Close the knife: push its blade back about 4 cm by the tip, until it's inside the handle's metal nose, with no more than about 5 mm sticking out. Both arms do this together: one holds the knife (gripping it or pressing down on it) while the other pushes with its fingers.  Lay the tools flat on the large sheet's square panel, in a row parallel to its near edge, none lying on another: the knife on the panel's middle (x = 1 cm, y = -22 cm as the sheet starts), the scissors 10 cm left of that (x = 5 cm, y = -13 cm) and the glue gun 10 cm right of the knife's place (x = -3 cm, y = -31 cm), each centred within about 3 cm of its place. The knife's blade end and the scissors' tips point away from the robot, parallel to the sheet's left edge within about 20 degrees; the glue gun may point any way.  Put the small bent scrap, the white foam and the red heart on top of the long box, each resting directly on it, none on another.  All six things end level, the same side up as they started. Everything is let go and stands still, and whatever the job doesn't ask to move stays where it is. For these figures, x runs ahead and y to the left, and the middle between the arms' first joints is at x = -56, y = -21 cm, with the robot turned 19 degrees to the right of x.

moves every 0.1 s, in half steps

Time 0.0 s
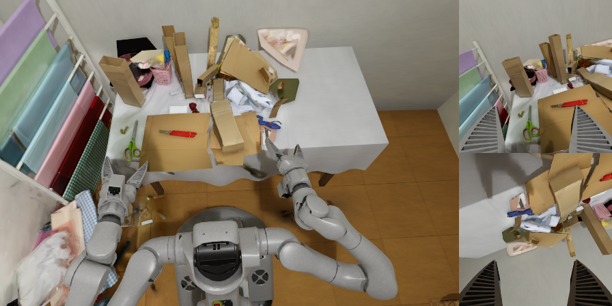C562 R554723383492538592405470504119e623738272 L413708357493532594595530497119e410718208

R487510513496484518460 L509514515500518496460
R472520524491466533460 L518530528503538492460
R478514528493462540460 L532530531505546492460
R478514528493462540460 L536520531507544493473
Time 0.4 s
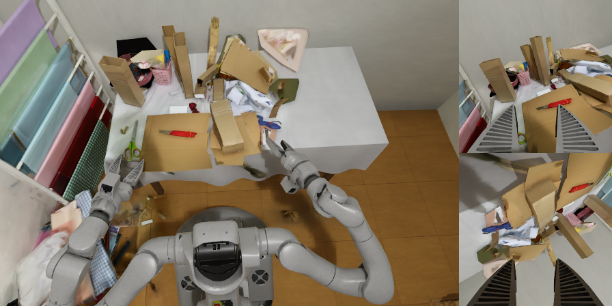C562 R548728388462538584416448485052e622747270 L415716363517533593593525474059e394730217

R476516528491460539460 L531516533509540493483e441580559
R471516530489458537460 L527514532511536493500e466566543
R467516531489458535475 L525516534509534493500
R463514529489458533500 L525518538511534493500
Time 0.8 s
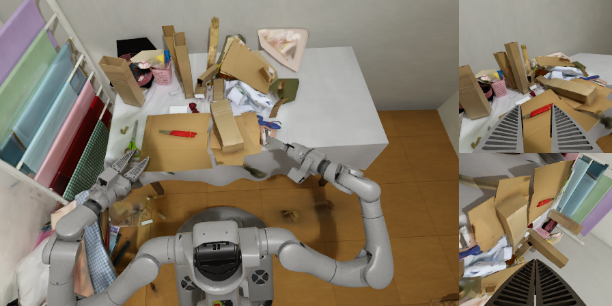C562 R541733394429529564441426469000e622751279 L421723371542528586585521452047e384743228

R464512527490460529500 L526520546513534491500
R464512527490462527500 L526520548513534489500
R466508525490466521500 L525524556513534487500
R468504521493470517500 L525528564513532487500
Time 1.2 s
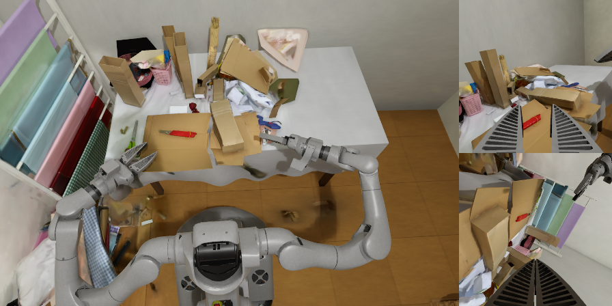C562 R535736399411518542465414463000e622748295 L426731382564517575572518433047e378748239

R473502516493478513500 L526530572513530489500e458484573
R477500512495482510500 L525532578515528491500e457478587
R481504510496486506500 L527536583515524493500
R483502509498488504500 L527532585514520495500
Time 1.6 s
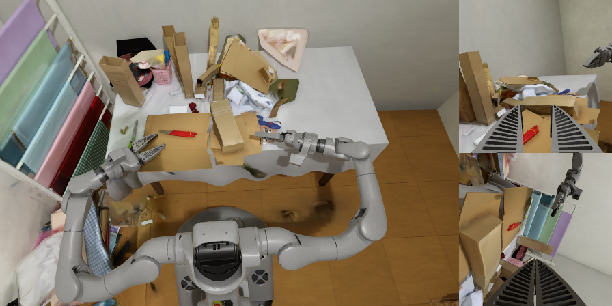C562 R531739402406514531475410465000e621744305 L431739396577507563561518423047e371745254

R485490507500488504500 L525530586514516499500
R485466511505488506500e493518562 L523528586514512503500
R483458513505486506500e490512565 L523526586511508509500
R481456512505486508500e490504565 L523522586509506513500
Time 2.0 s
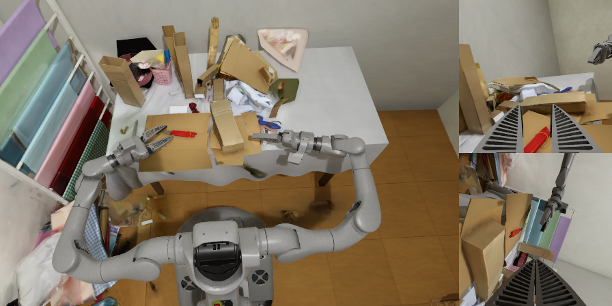C562 R528744403404513524480407468000e619748314 L437750415583504556554523419047e367736279

R481456512505486508500e486508569 L521520582506504521500
R481458514505486506500e478518574 L520518578506502529500e500488572
R479460514506486504500e480502569 L515496580507500539500
R479464512506488504500e487482555 L517490584506500547500e495530560
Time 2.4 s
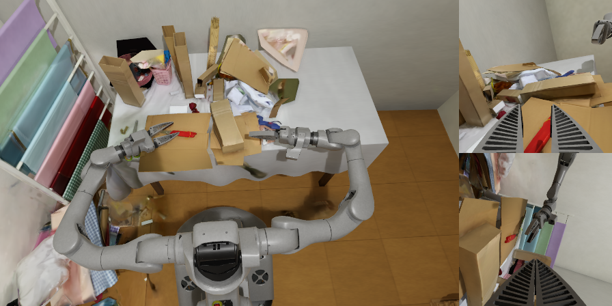C562 R524743405402510515486406470000e617750324 L440760425582518554548530417047e367732293

R483458513506490504500 L516486578501500554500e496534566
R485472513502490502500 L518480568497500556500e502528576
R481468514504490502500 L516472554495500556500e507508585
R479460516506490502500 L513466535495502554500e513486587
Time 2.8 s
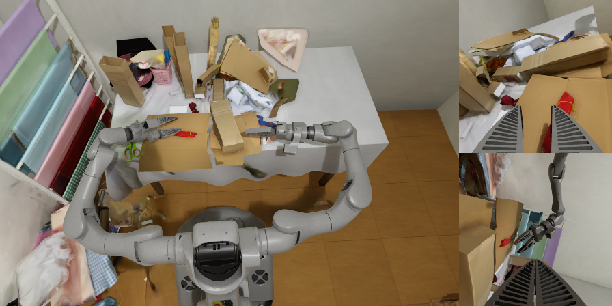C562 R521744407401509508489405472000e615745332 L443766435569551551533540415047e368736305

R470476520500490498500 L512462519496504546500
R464472523498492496500 L509470511494504542500
R455468528499494492500 L507474507493502538500
R449476532497496490500 L508472505493502536500
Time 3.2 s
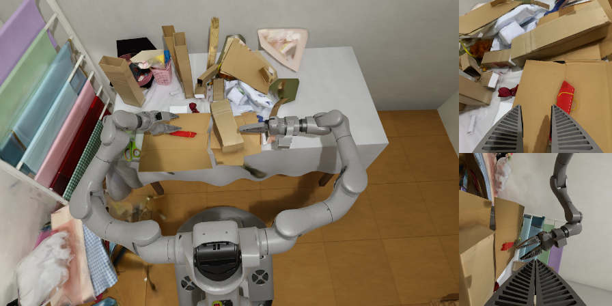C562 R513744412401514503486404477000e611736341 L443767436550574544518541411047e371728320

R447480538497502484500 L508476503493504532500e524434550
R447490538496506480500e482444529 L508476501496504528500e523418536
R452496542496512478500e495442508 L496470504498502528500
R452488544500518478500 L496470504496502528500
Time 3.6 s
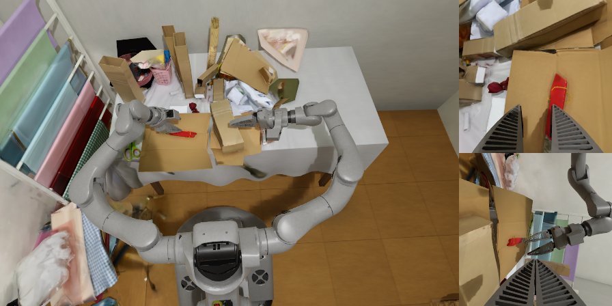C562 R503745420404528508471406484000e608727345 L444769434534587536507536407047e377713329

R454494544502524478500 L496468502495504530500
R456496546502528480500 L500464500495504534500
R460498549502532482500 L500462498493506538500e583366521
R462504549502534482500 L502460498493506540500
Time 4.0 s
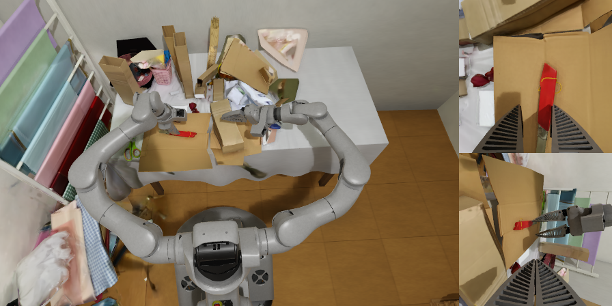C562 R495747429412540524457410492000e610721341 L443772431515595527498528404047e388694334

R464508549503536486500 L504458502495508540500
R466508549505536488500e505502492 L507476493491508539500
R472510542505530492500e500504502 L508490495493506532500
R477520532502526496500 L508500499496506524500
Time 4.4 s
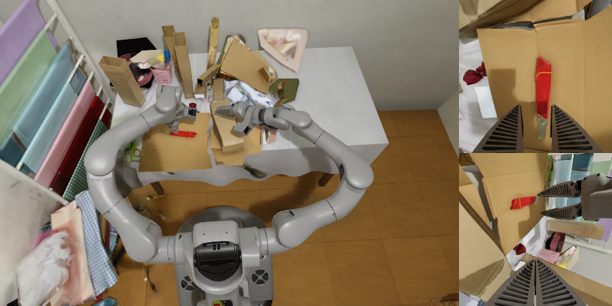C562 R488748440425546548448414502000e611719340 L443770430489597520487519403047e410675338

R484520523500518496500 L504518496495504514500
R489514515500512496500 L504522498498502506500e532486503
R496510506500506498500 L500522498e524484496
R498506500 L501506506
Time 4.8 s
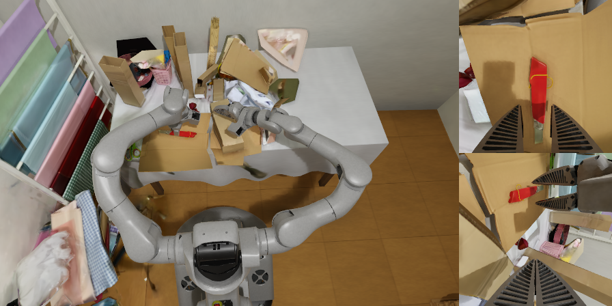C562 R486750442430547553447415505000e610719341 L443774429485597518485516402047e417673339

R500504500 L502500504
R502504500
R502504500
R502504500
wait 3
L500504500
L498508500
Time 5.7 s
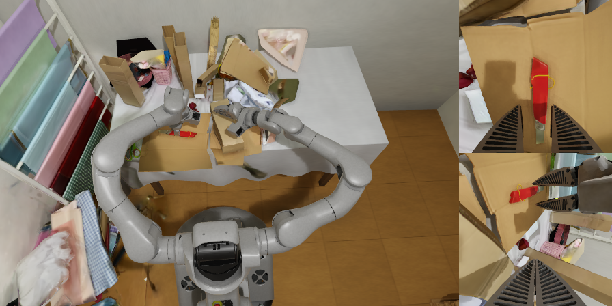C562 R486751442430547553447415505000e610719341 L443775430485597519485516403047e417673339

L498510500
L498512500e519486494
L496514498e525482490
L501498506
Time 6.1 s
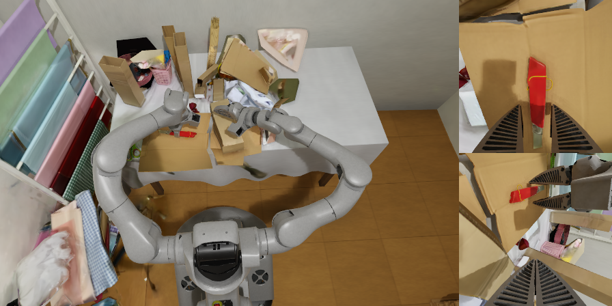C562 R486751442430547553447415505000e610719341 L443778429485597518485516402047e420671338

L502502504
L500508500
L500510500e514492495
L498512500e518490496
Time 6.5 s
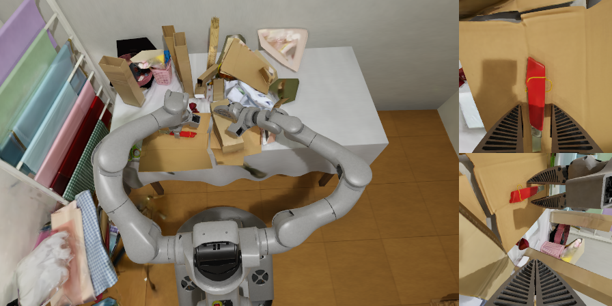C562 R486751442430547553447415505000e610719341 L442780429485597518486516402047e421671338

L502502504
L502502502
L500504500
L500506500
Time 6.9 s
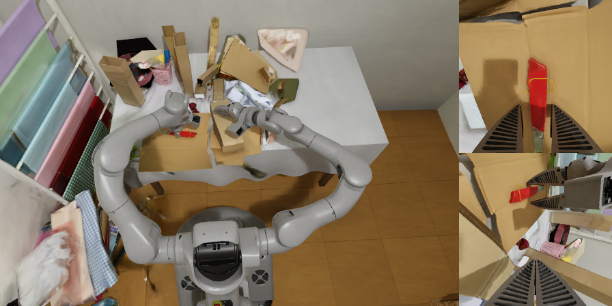C562 R486751442430547553447415505000e610719341 L443780430485597519485516403047e423670338

L500508500e514492497
L498508500e516492495
L500500500
hold
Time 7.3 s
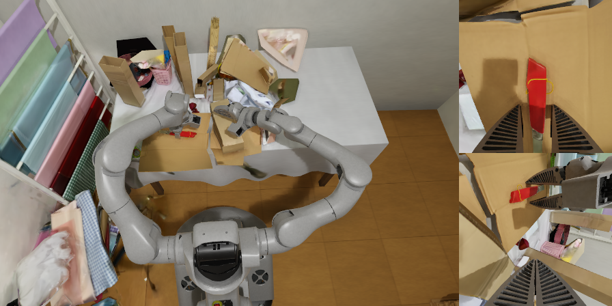C562 R486751442430547553447415505000e610719341 L443781429485597519485516402048e424669337

hold
hold
hold
L500500500500500500464
L500500500500500500464
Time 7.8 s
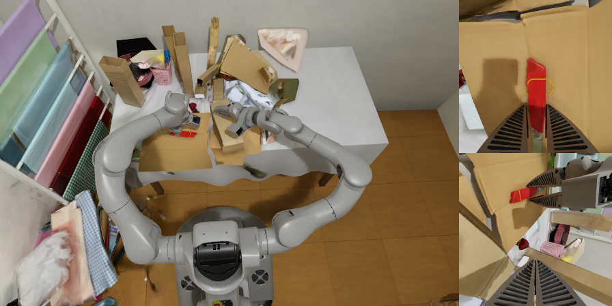C562 R486751442430547553447415505000e610719341 L443781429485597519485516402028e424669337

L500500500500500500483
L500500500500500500487
L500500500500500500487
L500500500500500500487
L500488500
L500474500
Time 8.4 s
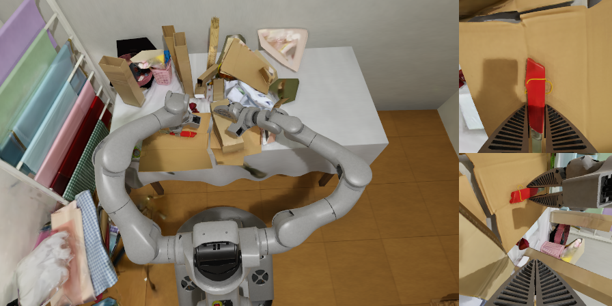C562 R486751442430547553447415505000e610719341 L443780429485597518485516402026e425668337

L500454502
L500442504
L501460506
L502482504e511492493
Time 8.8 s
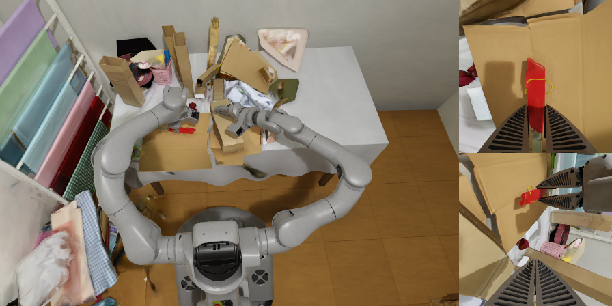C562 R486751442430547553447415505000e610719341 L443773429485597518485516402026e425666335

L502494502e510494497
L502494504
L500496502
hold
hold
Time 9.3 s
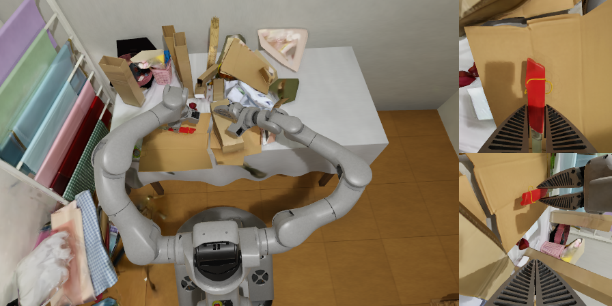C562 R486751442430547553447415505000e610718342 L443772429485597518485516402026e426666334

hold
hold
R458516519496488502500 L498500496500524500490
R414532539492478503500 L497500492500546500490
R392542539490474505500 L499498486498556498490
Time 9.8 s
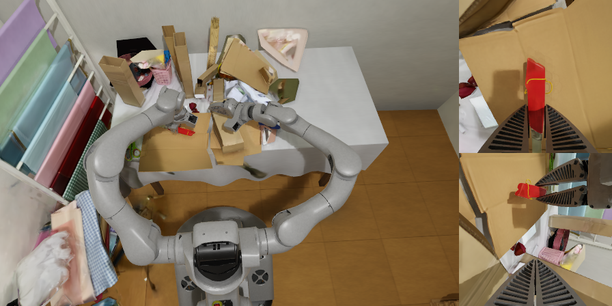C562 R480753447426548548448415503000e605717348 L442772428488597521469516406026e421665332

R393546533488474505500e402530594 L499498486498558498490
R403542530488478503500e399542584 L499500486500558498490
R414550525488480503500 L499500486500556498490
R424538518490482503500 L499498484500556498490e459510483
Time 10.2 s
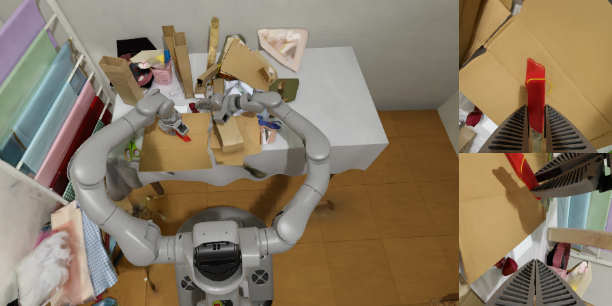C562 R461761456419549532449414501000e582724366 L442772424499597523430516430026e408667327

R429526514492484505500 L497498486500558500490e467512491
R441518511494486505500 L497496488500558500490
R449514508496488504500 L497500486498556498490
R454512500496490504500 L499502484498556498490
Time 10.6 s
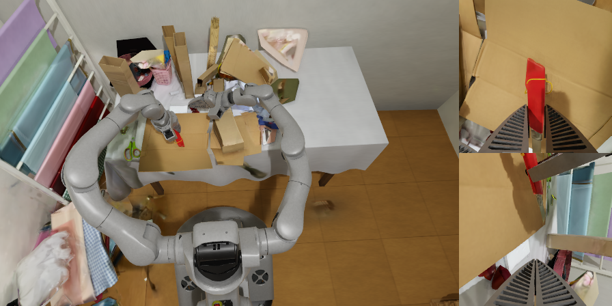C562 R452765460416549523450413500000e564730372 L441771421508597522408516465026e402670326

R456512494496492504500 L497504486498556500490
R457522484498496502500 L497504486498554500490
R454528476e500520498 L497506484498550500490
R464532479e512520497 L497508486498536500490
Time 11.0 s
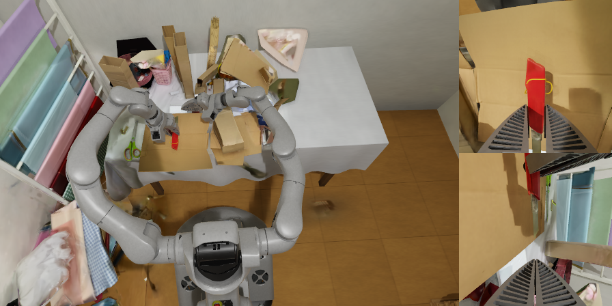C562 R443769457415548521451413499000e557734373 L440771418515597518401515501026e400675331

R468540479 L497510490496524500490e488532523
R473530482 L498506496498512500490e491522515
R481520486 L492514497
R493510493 L498504500
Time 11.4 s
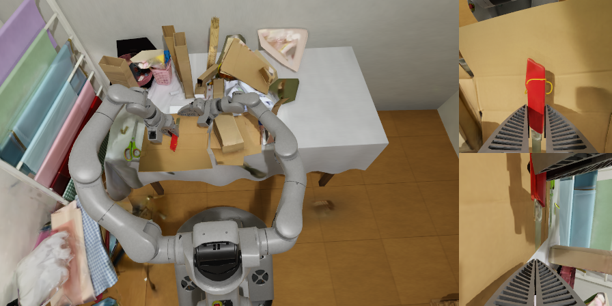C562 R439774454415548521451413500000e559736373 L440771417517597516402516509026e399678333

R498504498
hold
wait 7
R495500486
R492500471
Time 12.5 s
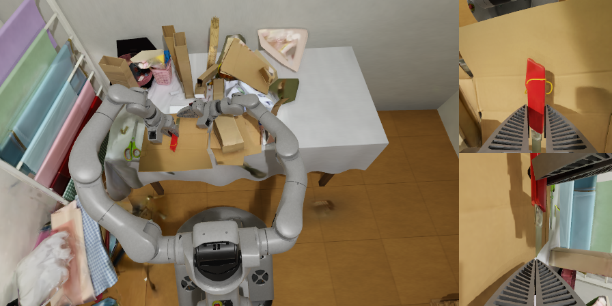C562 R437776452415548520451413500000e561736372 L440772417517597516402516509026e399679333

R499498470
R503492470
R501492466
R501492466e533502493
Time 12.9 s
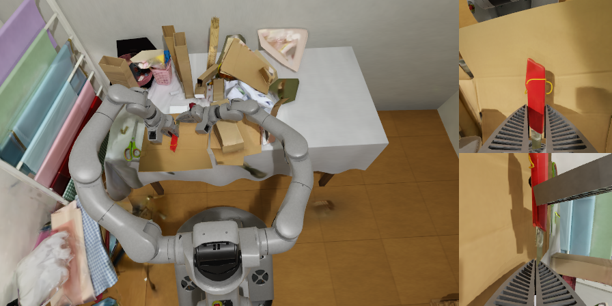C562 R437776445415548521451413500000e569735371 L440772417517597516402516509026e399679333

R501492468e527506492
R499496470
R498498474
R500498478
